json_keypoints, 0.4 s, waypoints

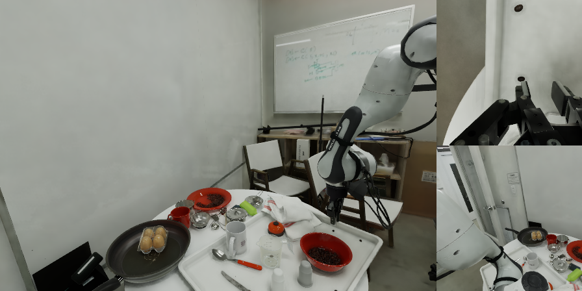R 456 -333 71, -2 0 -100, 24 97 0, 32. Camera 422 545 606, 53 -81 -24, -84 -54 -6
{"arm": {"points": [458.7, -333.6, 190.5, 450.0, -358.4, 70.5, 462.7, -307.8, 70.5]}}

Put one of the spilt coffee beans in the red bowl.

{"arm": {"points": [463.1, -350.4, 166.5, 457.7, -375.4, 46.4, 470.1, -324.7, 46.6]}}
